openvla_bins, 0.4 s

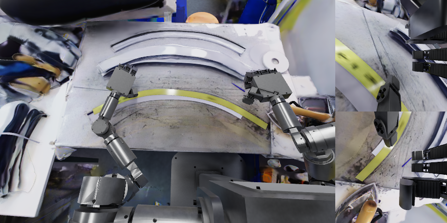R 365 -80 676, -3 34 94, -45 83 -32, 51, tips -59 -62 140, -72 -121 139, -49 -140 138, -6 -90 64. L -204 -149 796, -15 16 98, -9 -98 15, 50, tips -58 81 130, -66 138 125, -43 163 129, -11 105 32. Camera 747, -2 -33 -94

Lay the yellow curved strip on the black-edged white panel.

102 148 167 123 122 137 116 128 129 129 128 129 128 128 129 128 128 128 128 128 128 129 128 128 128 103 128 128 128 128 128 128 128 128 128 128 128 128
